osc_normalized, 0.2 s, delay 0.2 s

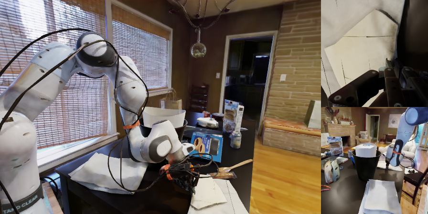R 528 -290 32, 23 -37 -90, -37 82 -43, 9. Camera -2 -594 538, 71 68 -21, 69 -72 1

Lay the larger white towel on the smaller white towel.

[-0.087, -0.012, 0.177, 0.058, 0.035, 0.001, 1.00]
